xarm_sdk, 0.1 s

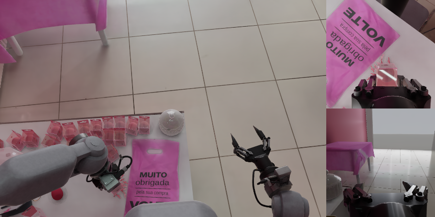R 417 -328 145, 94 24 -26, 25 -97 1, 88. L 275 147 78, -6 -5 -100, -60 80 0, 42. Camera 53 -24 1116, 44 -2 -90, -6 -100 -1
right.set_servo_cartesian([417.1, -327.6, 144.9, 178.2, -75.0, 16.4])
right.set_gripper_position(850)
left.set_servo_cartesian([274.5, 147.0, 78.4, -179.9, -4.6, -143.2])
left.set_gripper_position(404)

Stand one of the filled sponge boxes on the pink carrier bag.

left.set_servo_cartesian([236.5, 102.6, 78.1, -179.9, -4.6, -147.1])
left.set_gripper_position(334)
